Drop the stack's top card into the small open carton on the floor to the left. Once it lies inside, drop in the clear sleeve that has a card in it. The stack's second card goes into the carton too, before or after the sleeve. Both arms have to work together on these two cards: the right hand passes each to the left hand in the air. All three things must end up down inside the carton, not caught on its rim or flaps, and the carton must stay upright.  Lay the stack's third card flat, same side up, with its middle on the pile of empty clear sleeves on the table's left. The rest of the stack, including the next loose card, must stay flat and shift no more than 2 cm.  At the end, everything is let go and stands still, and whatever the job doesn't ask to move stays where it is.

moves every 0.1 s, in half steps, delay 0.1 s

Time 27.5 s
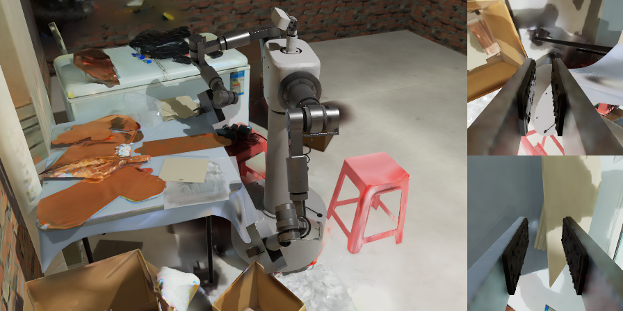C534 R450754719441555559461417539027e455683730 L512774504470578555460437567010e567759511

L422400550502516504500e467450434
L423408558498518502500
L416418567494518503495
L412426573492516503495e424448462
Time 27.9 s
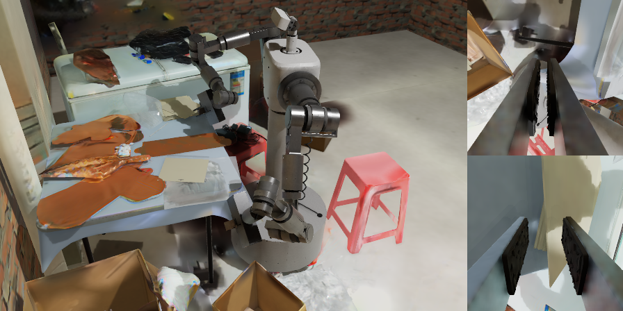C534 R450754719441555559461417539027e455683730 L496753515475577558470437571002e554749500

L415436579492514501500e421446467
L413440581490514501500
L414444587488516501500
L416446592486516499500
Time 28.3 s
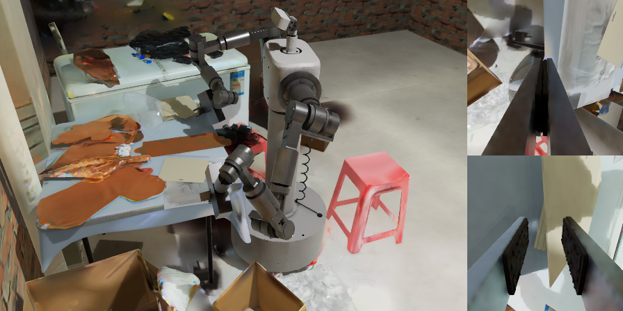C534 R450754719441555559461417539027e455683730 L477740532481581555478442578000e534738495

L421454598484516498500
L425460603482516500500
L434470614480518498500e371448575
L439476620478518498500e376450591
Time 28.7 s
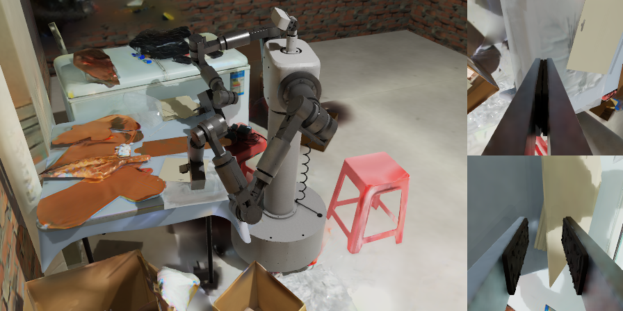C534 R450754719441555559461417539027e455683730 L461732554489588546486452587000e509726503

L446488625476518497500
L455496624476518497500
L460502628474520497500
L462504629474518497500
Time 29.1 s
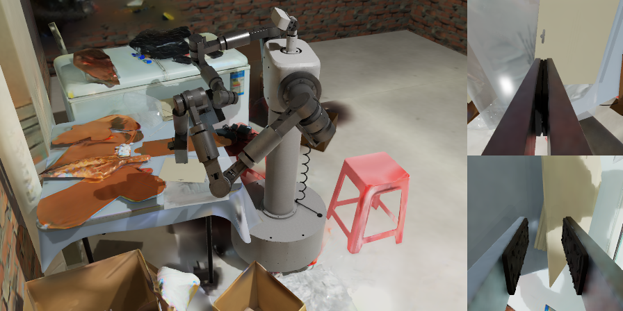C534 R450754719441555559461417539027e455683730 L450730581497595531498469595000e486716524

L469534601480514496500
L475564580484512496500
L488568541490506499500
L499556512
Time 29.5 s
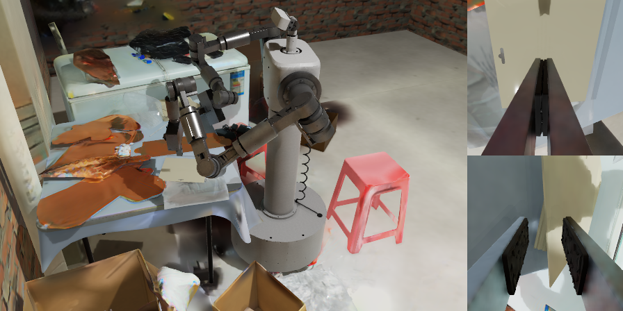C534 R450754719441555559461417539027e455683730 L444737599501598518506482598000e477712542

L500532498
L500508500
hold
hold
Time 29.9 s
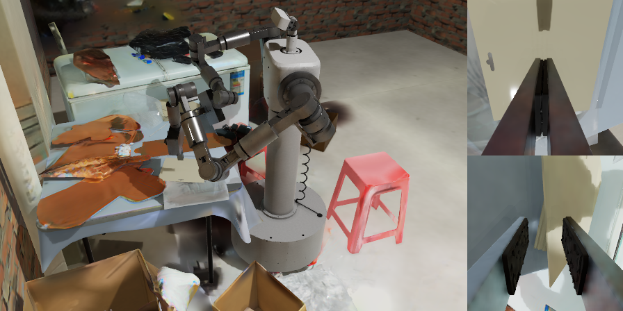C534 R450754719441555559461417539027e455683730 L444745602502598517507483598000e478716544

L493504527
L486506555
L476510592
L467514619
L466516629
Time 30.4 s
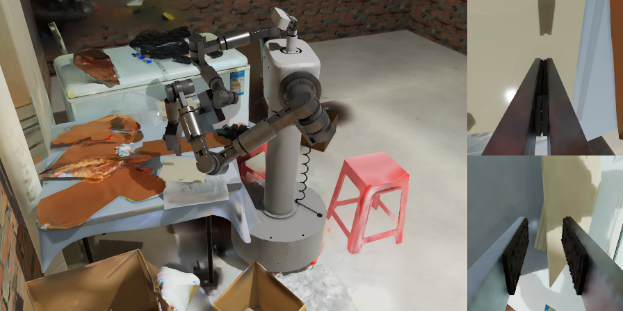C534 R450754719441555559461417539027e455683730 L440747615502599517507483598000e476715554

L466520627
L479540584
L491558543
L497550514
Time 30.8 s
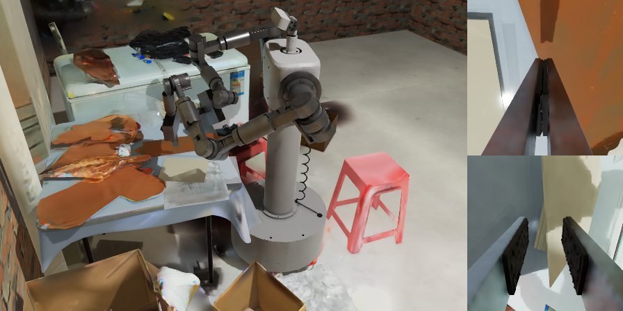C534 R450754719441555559461417539027e455683730 L434753638501598517507483598000e474712571

L500534502
L500516484
L499504470e500500466
L509502453e501506450
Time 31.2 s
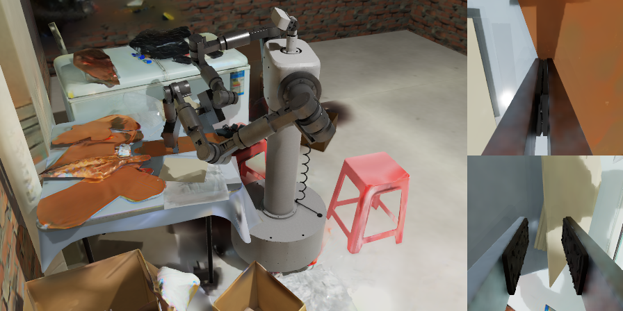C534 R450754719441555559461417539027e455683730 L434760637501598517507483598000e475716569

L517500439
L522502428
L524502424
L521502436
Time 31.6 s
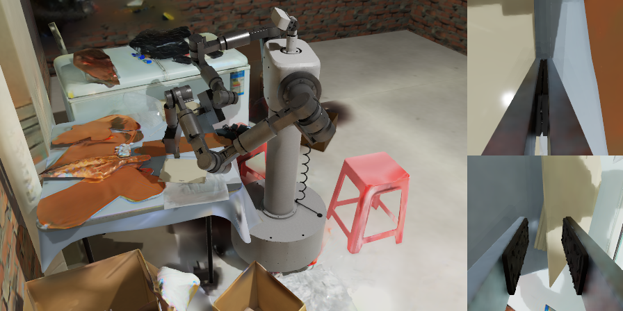C534 R450754719441555559461417539027e455683730 L436759626501598517508483598000e476718559

L518502448
L509500473
L503502492
hold
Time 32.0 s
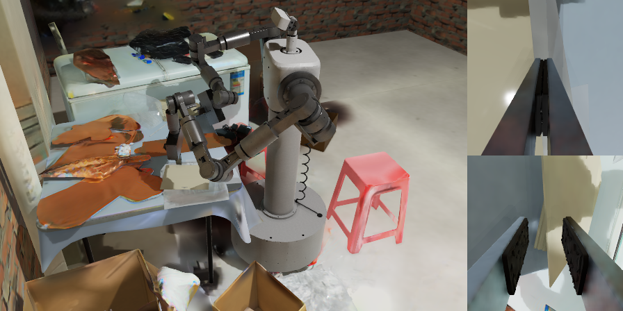C534 R450754719441555559461417539027e455682730 L440760614501599517507483598000e479721549

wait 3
L504500480
L508500463
L514500445
L517500431
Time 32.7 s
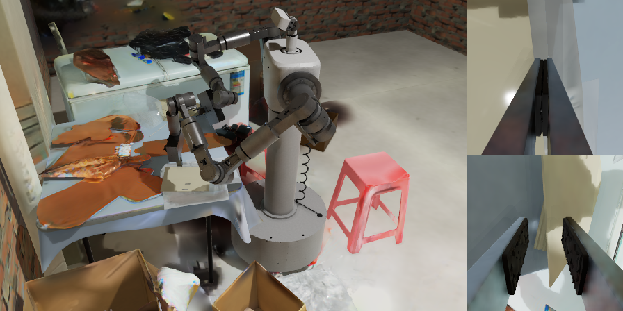C534 R450754719441555559461417539027e455682730 L441759610501598517507483598000e481722545

L518502425
L518502425
L518500429
L520500430
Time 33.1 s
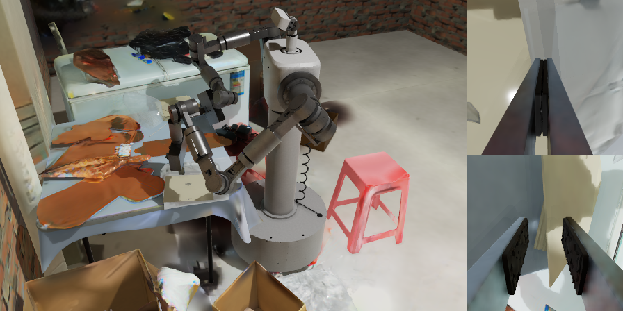C534 R450754719441555559461417539027e455682730 L445759595501598517507483598000e485724533

L514502445
L510502459
L506476481500498500500
L501450494
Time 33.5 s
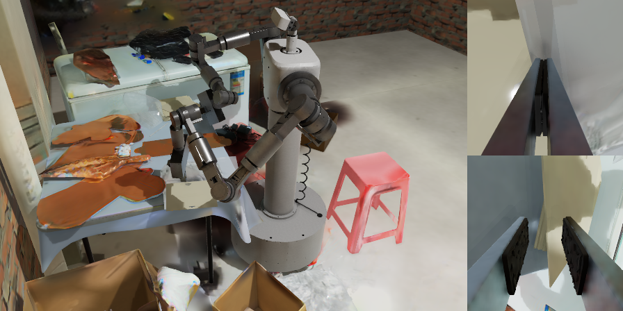C534 R450754719441555559461417539027e455682730 L448759584501599517507483598000e490725523

L512446463524496501514
L526454424548492501510
L533472397560488502514
L540490390566488501511
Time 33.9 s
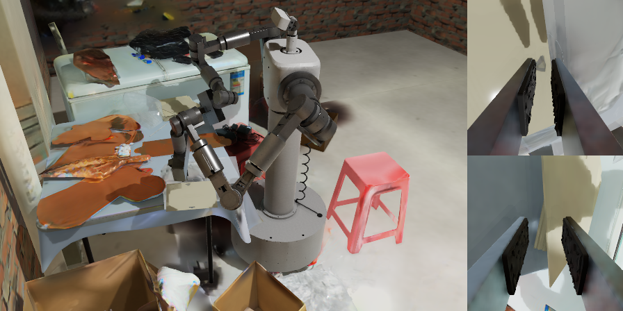C534 R450754719441555559461417539027e455682730 L451748574499591540504460591015e501726511

L542506388570486501513
L540518388572484502510e646572467
L537532397568486499508e611564498
L534544409566486499506
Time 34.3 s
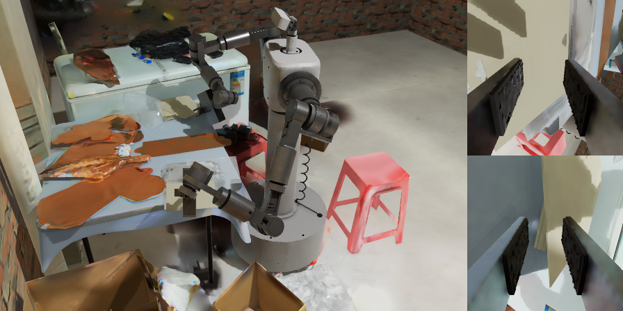C534 R450754719441555559461417539027e455682730 L459750549491559580498419559034e531739497

L525538434548490499500
L517524458532494499500
L506510479514496499500
L502502496
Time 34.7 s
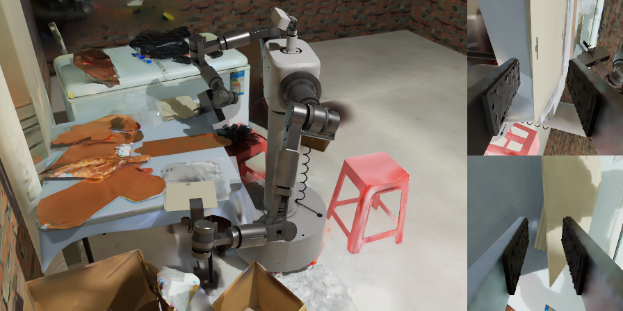C534 R450754719441555559461417539027e455682730 L464756537486531594496405531038e541745498

hold
hold
hold
R488510515 L493508525
R475520529502502498500 L486516553
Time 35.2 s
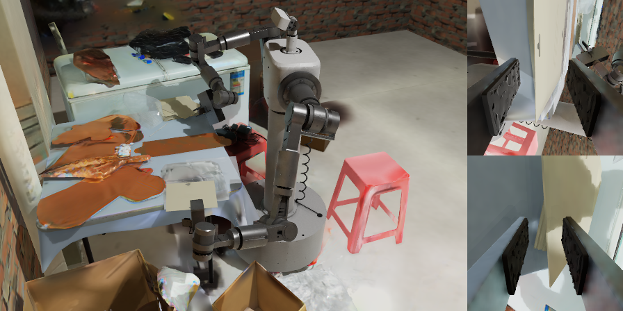C534 R450754719441556558461417539027e455682731 L464756537486530594496405530038e541746499

R468518535 L486518559
R468510535 L488518555502502500500
R482504522 L493512531
R493502507e497508514 L499504508
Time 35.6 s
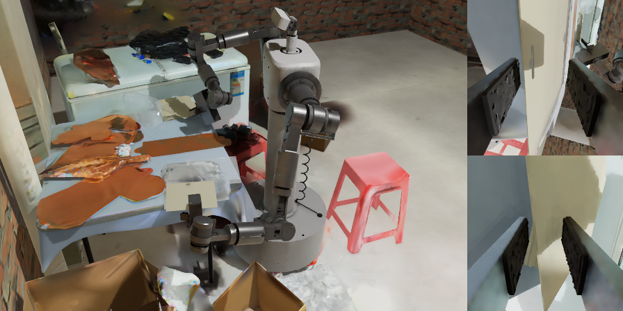C534 R444757725442556560461417539027e453682736 L461760549487529595496404529038e540750504

R500486498504500504489e502508496 L500494498502500500487
R504470496507500507489 L500486496506500501487
R502462498507498507491 L500478496508500501484
R498456502507498509494 L500472496506500503487
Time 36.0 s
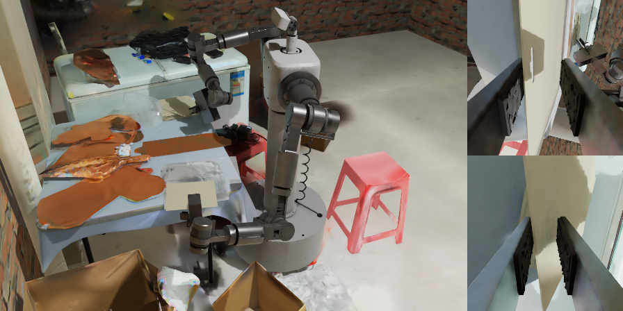C534 R444753726440551561463414536016e453682736 L461758549487526595496404526022e540751505

R493452505507500509494 L500464496506500503482
R493448505509500509495 L500458498510500501485
R489446509509500507491 L506460481506500501491
R487444513507500507492 L514460461500500500493
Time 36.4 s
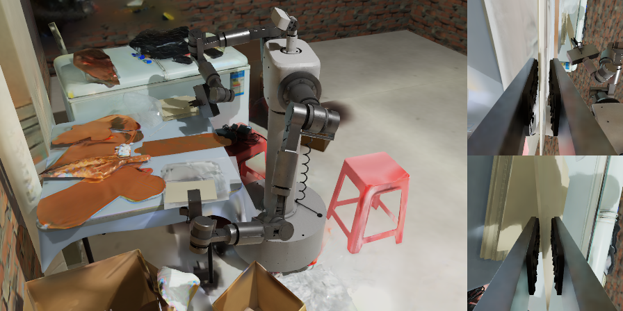C534 R442742727437543564469410530006e454676734 L462750548486521597497402521008e540749504

R495422506500484502500 L528448443496496500493
R507402495495466493500e505382529 L541438432494492499493
R502384480493454491500e516346540 L562434428484482496493
R498376466493450491500 L576434430477472493493
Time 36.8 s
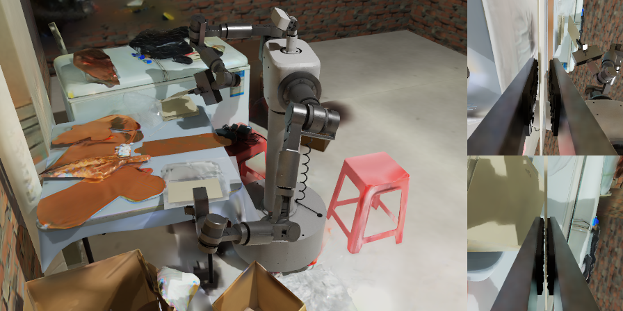C534 R442725726427545551462411525001e454659737 L469738535481525595495403524008e546744496

R476410427494458495500 L588454427473470493493e596484470
R457446391498466502500 L599470424471472491493e593484480
R451470378500470504500 L601508424471476489493
R449476374500472504500 L605538425471480489493
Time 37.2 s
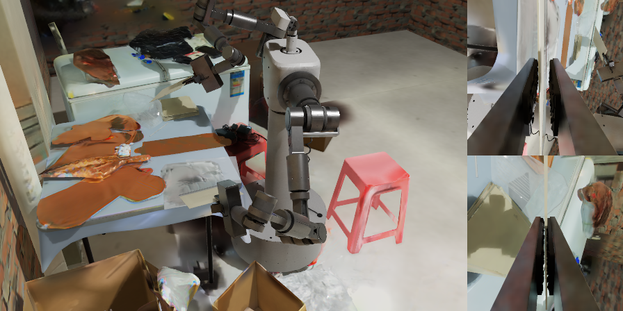C534 R436709709417549527453413514001e459639742 L488730519464544582482410541008e565740490

R453482372500470504500 L600564434475484487493
R459486371500468504500 L591576441477488489493
R470490366497460506500 L586590447477488488493
R482496363497452506500 L581600454481488488493
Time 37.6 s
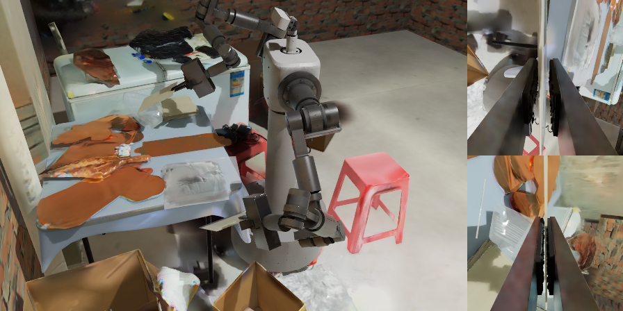C534 R427705681411546505454411503001e462636737 L508743505460562568470422555008e581743493

R506508366499440506500e487524513 L576606464483486488493e540546557
R526518368497430508500e476534532 L572610469485486488493e535548564
R547532376495426506500 L567616479487486489493
R560538386495428506500 L562618486489484489493
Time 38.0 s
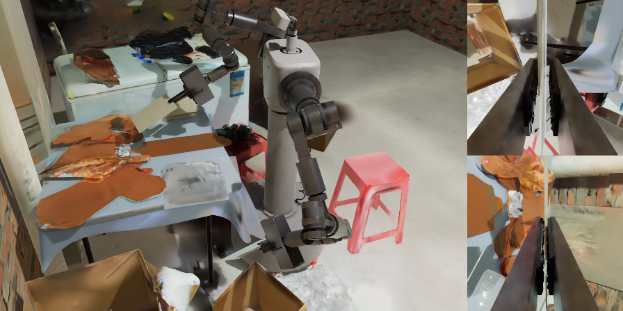C534 R430707651417541462462409484001e459640740 L524766497460573555459432561008e591751505

R568546395497434506500 L557620492491484491493
R575556399498436502500 L555624496491484491493
R576560406498442500500e476572520 L551618495491486491493e528534581
R578564410500446500500e479578506 L551616497493486493493e520530579
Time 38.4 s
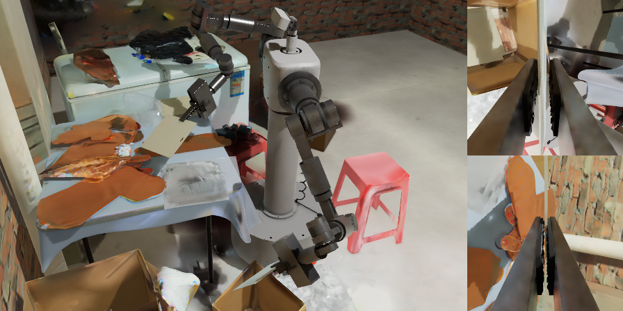C534 R443716630441538429475407471001e455647746 L535788495459579545449439561008e600758519

R579566416500452500500 L536586500494488495493
R575562422500456500500 L524556499496492496493
R561548440500464500500 L512528499
R538532460500476500500e497536490 L504506500
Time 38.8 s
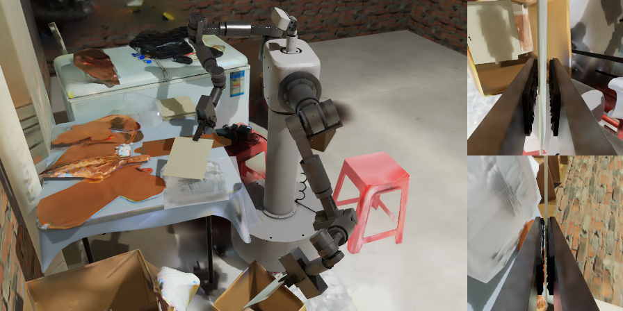C534 R460730610473538411489407464001e452662744 L543808494459583538442444559008e603763532

R518516480500490500500e498524496
R504506496
hold
hold
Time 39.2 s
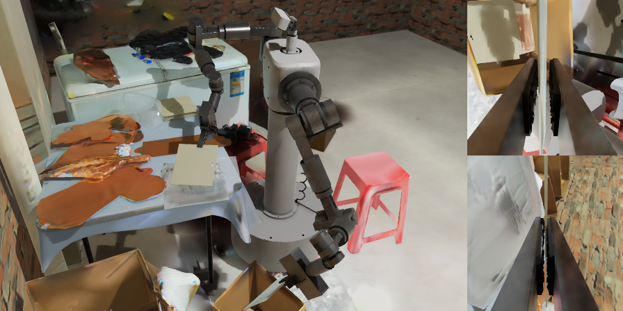C534 R464734607480538410492407463001e452667743 L543808494460583538441444559008e603763533

hold
R502518500 L491520509494500495493
R502536500 L484540516491500491493
R502544500 L475560524487500487493
R500542500 L471574529484500484493
R502538502510500497514e501506492 L468578533484500484493
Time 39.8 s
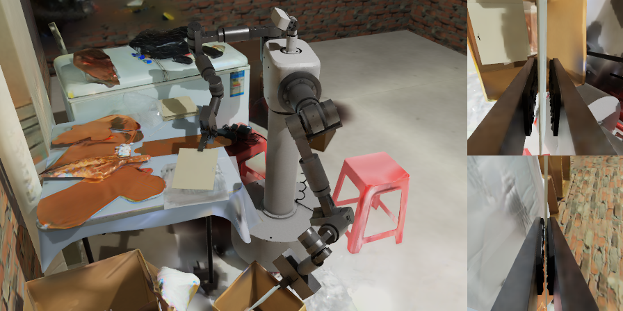C534 R464739607480537409492407463001e451672743 L541816497465588533438452562008e602765537

R503534506519500494510e507456475 L471576531484500484493
R501534508523500494505 L477560526487500487493e464522551
R501538510526498497500 L484540518493500491493e466516539
R503540508527498495506 L489520509496500496529
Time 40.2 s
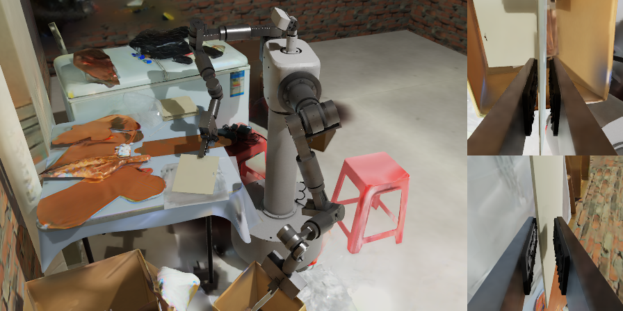C534 R464749608482551416488414451013e453665737 L535832504476595522433468567008e596770549

R503542506527500495506e532436441 L496506504498500500529
R505520525516500498509e507480493 L500500500500500500515
R510500541504500498507
R502480561500506498510 L514464485507500509508
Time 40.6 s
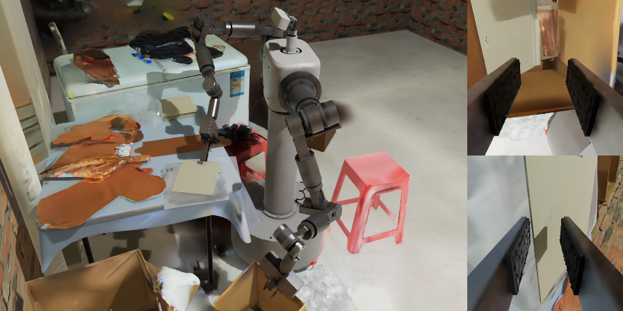C534 R466755612484563424487422438025e457654730 L534834504477595520433469567036e594771550

R494466574500512500508 L527430473514500516508e508488459
R477434582502524500507e492464576 L534406463520500520513e511482439
R456408588504534498505e506434575 L538394460524500523511
R450402589504536498506 L530416465516500518507
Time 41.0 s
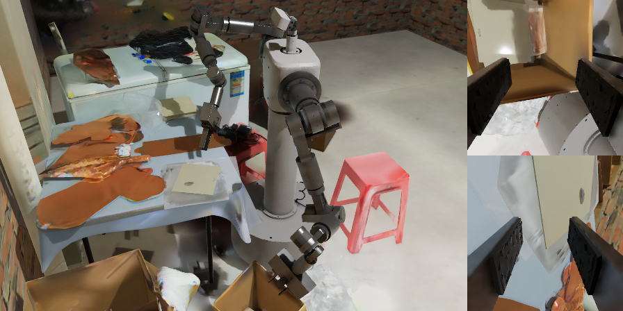C534 R464745629475565428478424439037e455648744 L539819499466588532437453562054e596769542

R452402589504536498505 L521442476511500513505
R465426567504528500500 L511472489505500507500
R475446546502518500500 L503492494
R488474521502508500500e508482517
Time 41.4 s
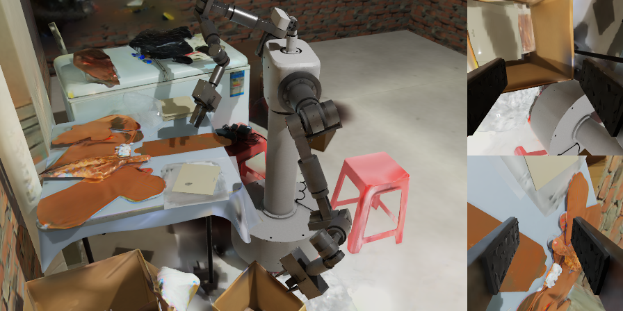C534 R455727645460567437464426444042e460632755 L544808494460583538441445559060e599765533

R495492506
hold
hold
hold
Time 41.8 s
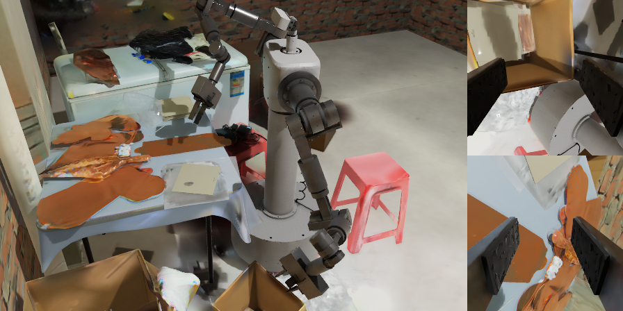C534 R454725647458567439462426444042e461630757 L544808494460583538441445559060e599765533

hold
hold
hold
hold
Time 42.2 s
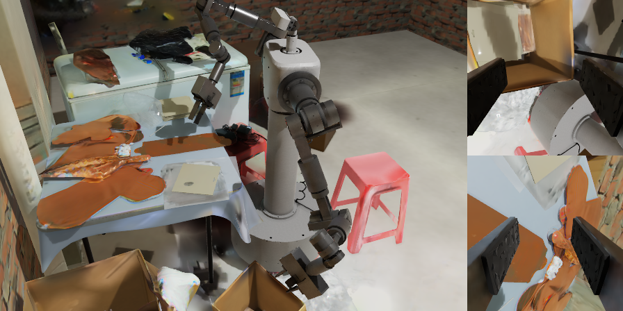C534 R454725647458567439462426444042e461630757 L544808494459583538441445559060e599765533

hold
hold
hold
hold
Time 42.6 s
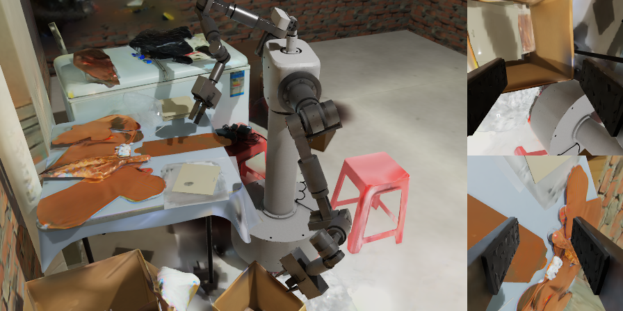C534 R454725647458567439462426444042e461630757 L544808494459583538441445559060e599765533

hold
hold
